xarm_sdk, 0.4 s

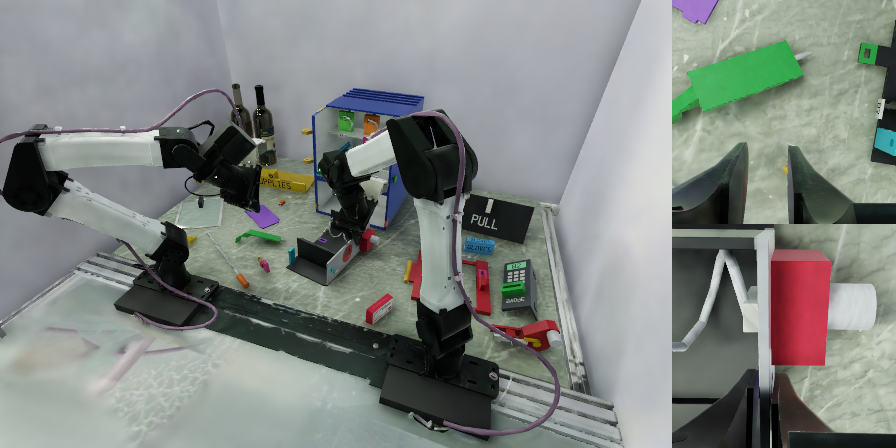R 273 -52 56, 48 -10 -87, -21 -98 -1, 4. L 191 191 152, 73 -7 -68, -6 -100 4, 17. Camera -447 -266 627, 77 29 -58, 35 -94 0
right.set_servo_cartesian([272.9, -52.5, 56.5, -179.3, -29.4, -12.7])
right.set_gripper_position(40)
left.set_servo_cartesian([191.3, 191.0, 151.7, 176.3, -47.4, -0.6])
left.set_gripper_position(167)

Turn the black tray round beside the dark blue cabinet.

right.set_servo_cartesian([273.4, -54.2, 55.2, -179.8, -29.9, -13.2])
right.set_gripper_position(144)
left.set_servo_cartesian([191.2, 190.8, 151.6, 176.3, -47.3, -0.6])
left.set_gripper_position(170)
